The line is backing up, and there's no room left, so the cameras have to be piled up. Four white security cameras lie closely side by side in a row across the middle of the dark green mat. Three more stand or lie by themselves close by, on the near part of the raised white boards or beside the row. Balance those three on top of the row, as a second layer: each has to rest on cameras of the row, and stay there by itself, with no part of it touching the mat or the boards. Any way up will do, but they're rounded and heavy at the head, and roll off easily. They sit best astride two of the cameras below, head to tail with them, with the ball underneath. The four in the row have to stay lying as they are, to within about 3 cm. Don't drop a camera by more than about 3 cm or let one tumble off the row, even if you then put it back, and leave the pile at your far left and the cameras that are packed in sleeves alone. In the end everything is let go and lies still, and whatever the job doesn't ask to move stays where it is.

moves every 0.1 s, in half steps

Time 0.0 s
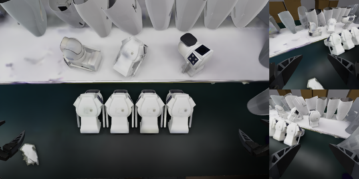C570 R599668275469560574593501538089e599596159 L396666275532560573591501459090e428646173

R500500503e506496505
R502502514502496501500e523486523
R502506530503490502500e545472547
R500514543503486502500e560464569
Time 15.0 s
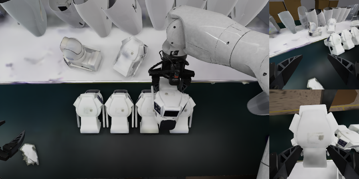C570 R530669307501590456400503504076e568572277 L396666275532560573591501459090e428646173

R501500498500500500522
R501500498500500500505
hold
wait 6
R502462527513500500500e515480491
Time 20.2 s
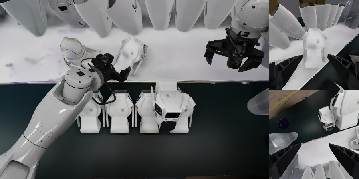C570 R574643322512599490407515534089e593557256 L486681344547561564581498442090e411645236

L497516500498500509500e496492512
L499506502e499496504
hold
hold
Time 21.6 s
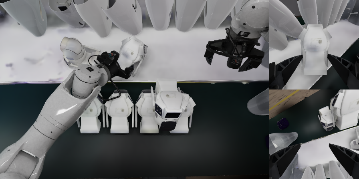C570 R574643322512599490407515534089e593557256 L489688351545563564581501442090e416645242

L515514514e507494518
L515512514e507492518
L509510515
L509508512
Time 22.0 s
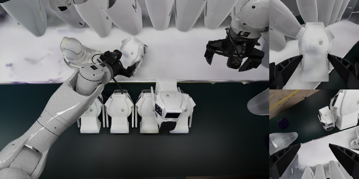C570 R574643322512599490407515534089e593557256 L491690353545563564581501442090e418644245

L510508510
L508506506
L506504505
L507506508
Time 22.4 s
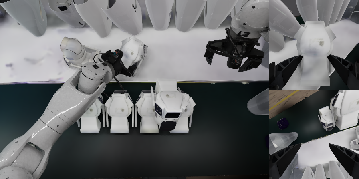C570 R574643322512599490407515534089e593557256 L493692355545563564581501442090e419644246

L506504505
L504500501500500497460
L503498500500500497460
L500500500500500500460
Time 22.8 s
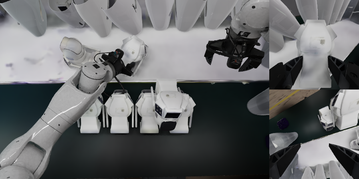C570 R574643322512599490407515534089e593557256 L493692355545562564581500442065e420644247

L500498500500500500460
L500498500500500500460
L500498500500500500460
L500486500
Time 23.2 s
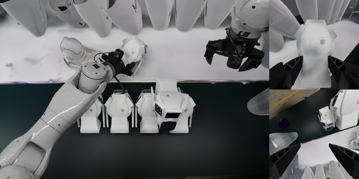C570 R574643322512599490407515534089e593557256 L493692355545563563581500442065e420644247

L500474500
L500466503
L501466506
L502474507
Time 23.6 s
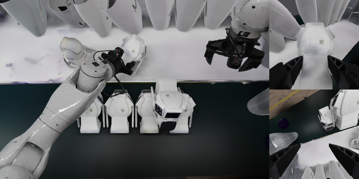C570 R574643322512599490407515534089e593557256 L493688354545563563581500442065e419643247

L502484507
L501490506
L501490506
L501490506
L501490506
L500492503
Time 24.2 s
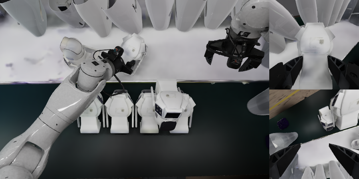C570 R574643322512599490407515534089e593557256 L493687355545563563581500442065e419643247

L500494503
hold
hold
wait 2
L506492502501504498490e498496503
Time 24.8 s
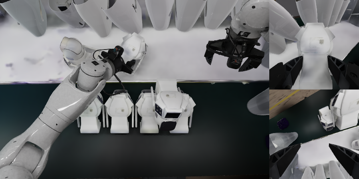C570 R574643322512599490407515534089e593557256 L493686355546562563581500442065e419642248

L522470507508512496490e492486514
L544440511518522496490e485472526
L561414509525534497490e479458540
L573394501530546498490e473442548
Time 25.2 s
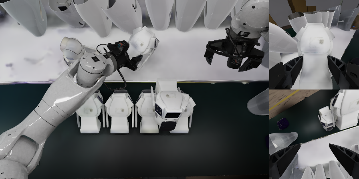C570 R574643322512599490407515534089e593557256 L504673356561552560568506427065e415636253

L570388488533554500490e468428551
L555392472534558506490e464414550
L533406454534562511490e460404545
L509420439532566517490e459396537
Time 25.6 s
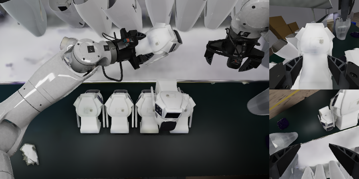C570 R574643322512599490407515534089e593557256 L516653347582542538529526408065e408619262

L479442433529564525490e459392527
L446458433526562528490e459392514
L416472432521558532490e459394501
L391484441517550533490e462402491
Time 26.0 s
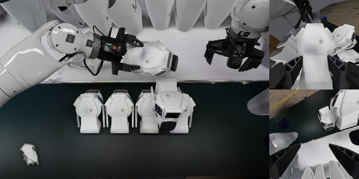C570 R574643322512599490407515534089e593557256 L507647331585553508483541410065e401601265

L377486450514542534490e463412482
L375488456511536531490e468422476
L381490464509530527490e472436474
L397492473507522523490e478450476
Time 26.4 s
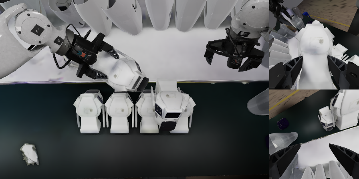C570 R574643322512599490407515534089e593557256 L480645319569572488446540426065e394585260

L421492482504514518490e485464481
L452494490501508511490e491480488
L480496500e496492495
L495500504
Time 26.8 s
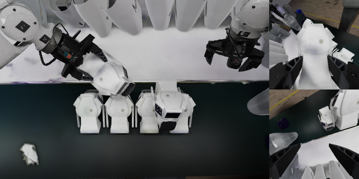C570 R574643322512599490407515534089e593557256 L472644317563576486439537430065e393580258

hold
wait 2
L504502498500502500490e505498504
L523506490499512504490e518492519
L549512480498524509490e542482540
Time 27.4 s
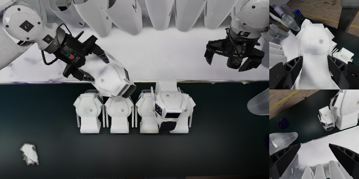C570 R574643322512599490407515534089e593557256 L475646315561577482434536433065e396579261

L568516467497536513490e567472554
L573520458497546518490e586464562
L570524455498550522490e603460560
L561528456502552527490e614456552
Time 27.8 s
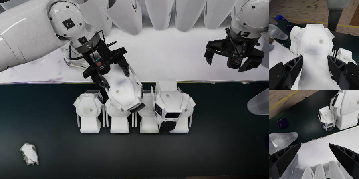C570 R574643322512599490407515534089e593557256 L488650307541583463413525458065e413572272

L549526460504552531490e622454541
L538522467505548529490e622456529
L527518475506542528490e613462517
L517514485506536528490e599470506
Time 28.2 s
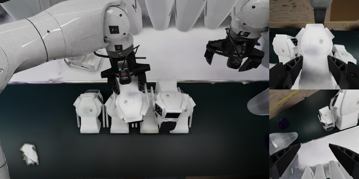C570 R574643322512599490407515534089e593557256 L495654300511590457401507490065e435565277

L509510492506528522490e577480502
L505506496505516514490e547488498
L499504502502506507490e517494498
L498502503
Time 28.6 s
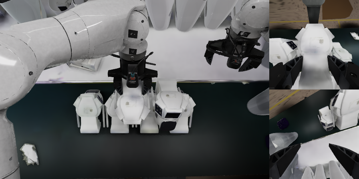C570 R574643322512599490407515534089e593557256 L497655299499591459400500501065e445562278

L496502502
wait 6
L504510501
L510522500497500500490
L516526499494500498490
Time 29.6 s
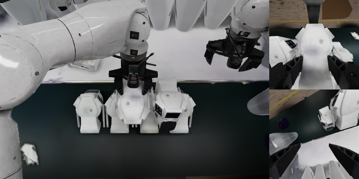C570 R574643322512599490407515534089e593557256 L497658299499591458400499501065e446564278

L512522497
L508516499
L507514501
L505514509e517506501
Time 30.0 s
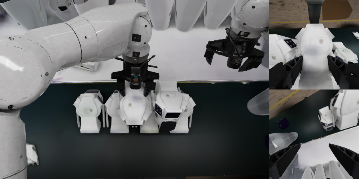C570 R574643322512599490407515534089e593557256 L499661299499590456400499501065e448567279

L503514515e519508502
L502510514
L501510511
L500512513
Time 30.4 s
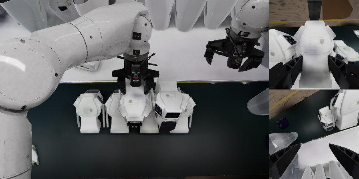C570 R574643322512599490407515534089e593557256 L499663302499590457400500501065e451569279

L500514513
L500514510
L500512510
L501510508
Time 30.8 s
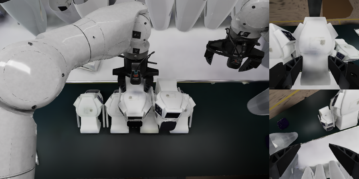C570 R574643322512599490407515534089e593557256 L499665305499590457400500501065e452572280

L499510507
L499508504
L500508503
L500508503
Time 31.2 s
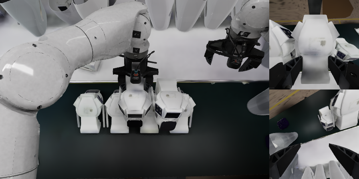C570 R574643322512599490407515534089e593557256 L499667306499590457400500501065e453574280

L499508504
L501508506
L499508504
L499508504
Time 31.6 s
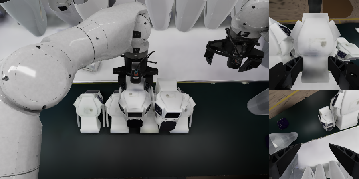C570 R574643322512599490407515534089e593557256 L499668307499590456400500501065e454575281

L499506504
L499506502
L500508497
L500508497
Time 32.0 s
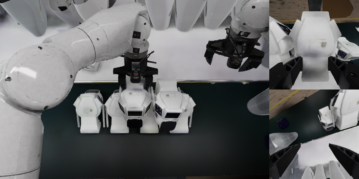C570 R574643322512599490407515534089e593557256 L499669307499590457400500501065e454576281

L499508494
L499508494
L500506497
hold
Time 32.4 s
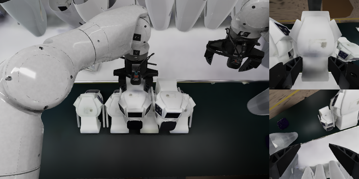C570 R574643322512599490407515534089e593557256 L499670306499590456400500501065e454576281

hold
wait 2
L499500502500500500525
L499500502500500500525
L500500500500500500522
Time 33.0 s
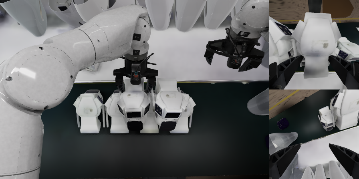C570 R574643322512599490407515534089e593557256 L499670306499590456400500501086e454576281

L498500499500500500505
L498500499
hold
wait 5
L501484508503500500500e497488498
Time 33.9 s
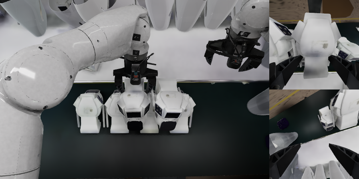C570 R574643322512599490407515534089e593557256 L499670306499590457400500501089e453574280

L498444526513496500500e487450490
L497398543527494498500e473408479
L495370549535494497500e466386466
L495372539532494497500e469394458
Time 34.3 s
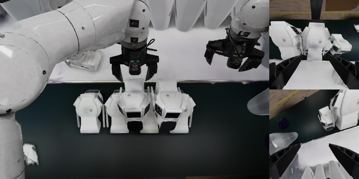C570 R574643322512599490407515534089e593557256 L499651313502596473400501496089e449560276

L496410525524496498500e480428467
L500458510511500499500e492468484
L500490500
hold
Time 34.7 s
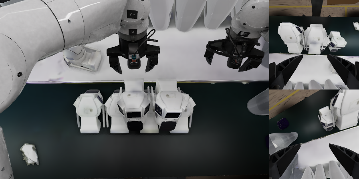C570 R574643322512599490407515534089e593557256 L498643316503598481400502495089e446552273

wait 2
L506502495497498498500e499502502
L522508484491490488500e489508504
L542516475487478475500e473516509
L561518464480468464500e456526511
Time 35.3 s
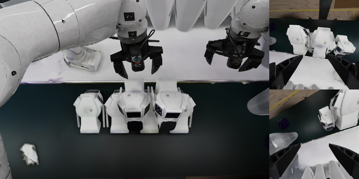C570 R574643322512599490407515534089e593557256 L505645312518595475402514484089e442554274

L573514461474460455500e445536513
L582504470471450450500e433544511
L578494484468442450500e425550508
L569484505466434449500e419556503
